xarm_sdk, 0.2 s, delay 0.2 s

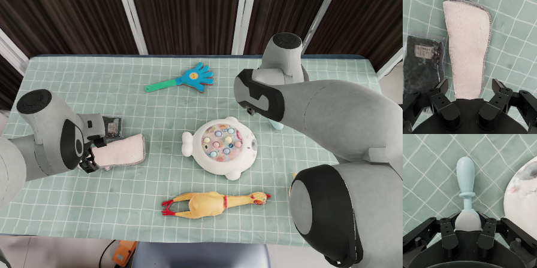R 683 -194 39, -1 1 -100, -70 72 1, 27. L 469 348 72, 0 1 -100, -95 -33 0, 85. Camera 210 -11 854, 40 2 -91, 5 -100 -1
right.set_servo_cartesian([683.0, -193.8, 39.4, 179.4, -0.1, -135.7])
right.set_gripper_position(273)
left.set_servo_cartesian([469.3, 348.0, 71.8, -180.0, 0.5, -70.9])
left.set_gripper_position(849)

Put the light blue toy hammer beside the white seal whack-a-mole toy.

right.set_servo_cartesian([683.7, -193.8, 25.6, 179.8, -0.2, -135.9])
right.set_gripper_position(70)
left.set_servo_cartesian([469.3, 348.0, 71.9, -180.0, 0.5, -70.9])
left.set_gripper_position(850)
